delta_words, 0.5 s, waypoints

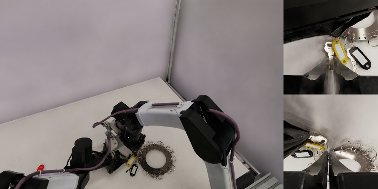R -25 679 407, -18 98 11, 51 0 86, 3. L -68 688 386, 81 33 48, 51 -2 -86, 6. Camera 714, 0 66 75, 100 0 0

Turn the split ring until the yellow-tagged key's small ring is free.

R left 7 up 7 away 11 tipaway 12 ccw 1 tipleft 22 close 3 L left 2 near 1 ccw 1 close 6
